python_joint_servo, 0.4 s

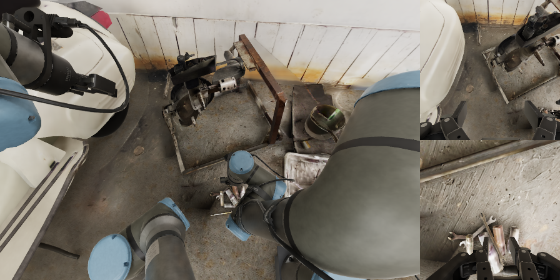R joints -32 -114 -143 -11 88 48, 319 -45 102, 8 0 -100, 16 -99 2, 35. L joints -46 -53 -110 -85 72 41, 372 340 617, 49 2 -87, 0 -100 -2, 88. Camera 73 0 939, 49 10 -87, 11 -99 -5
right.servo_j([-0.558, -1.982, -2.502, -0.195, 1.531, 0.846])
right.gripper.move(0.035)
left.servo_j([-0.794, -0.929, -1.914, -1.488, 1.258, 0.710])
left.gripper.move(0.088)

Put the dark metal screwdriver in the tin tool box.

right.servo_j([-0.334, -2.017, -2.543, -0.113, 1.521, 1.057])
